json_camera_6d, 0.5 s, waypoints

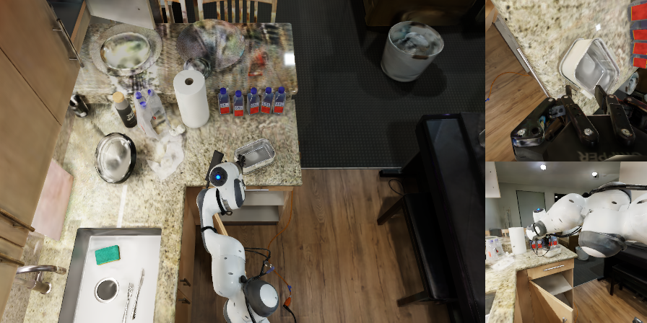R -5 30 1611, 23 -7 97, 34 -93 -15, 38. Camera 1585, 1 -46 -89
{"arm": {"position": [-0.005, 0.030, 1.611], "rotation": [-0.912, -0.363, 0.191, 0.339, -0.929, -0.150], "gripper": 0.038}}

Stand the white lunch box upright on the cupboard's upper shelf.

{"arm": {"position": [-0.016, 0.031, 1.617], "rotation": [-0.901, -0.386, 0.196, 0.365, -0.921, -0.136], "gripper": 0.038}}
